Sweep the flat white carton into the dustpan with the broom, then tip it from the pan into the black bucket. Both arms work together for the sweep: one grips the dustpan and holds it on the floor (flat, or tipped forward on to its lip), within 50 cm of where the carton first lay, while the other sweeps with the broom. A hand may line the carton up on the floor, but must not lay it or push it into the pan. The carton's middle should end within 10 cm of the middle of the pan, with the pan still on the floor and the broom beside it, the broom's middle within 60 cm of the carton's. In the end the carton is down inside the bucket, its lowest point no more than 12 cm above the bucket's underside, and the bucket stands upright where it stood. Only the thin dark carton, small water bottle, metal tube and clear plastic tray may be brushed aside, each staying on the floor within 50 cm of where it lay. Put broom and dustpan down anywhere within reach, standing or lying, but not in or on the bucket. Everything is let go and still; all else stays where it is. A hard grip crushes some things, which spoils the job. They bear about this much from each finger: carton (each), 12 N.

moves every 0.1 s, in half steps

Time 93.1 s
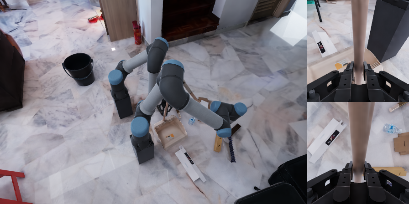C553 R614771394484598509535498594018 L523801441490555417401494508017

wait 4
R501508483500508503490
R504522436500528513490
R504544368501560527490
R499568296502592544490
R484586236504620558490
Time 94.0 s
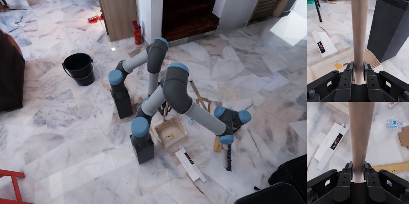C553 R615775381477596513554502584018 L523801441490555417401494508017

R482574279504600548490
R464578263505608554490
R447576268505608556490
R437572277506604558490
R440560314506588549490
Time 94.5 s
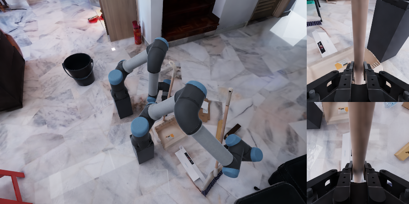C553 R609786345463587532588521543018 L523801441490555417401494508017

R453544372506560534490
R471528423503536521490
R484516460504520511490
R493510481502510507490
R496508489500506503490
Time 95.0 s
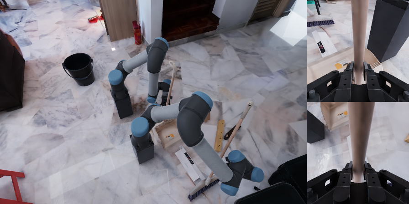C553 R605790333461582541592531525018 L523801441490555417401494508017

R500506494
R500506497
hold
hold
hold
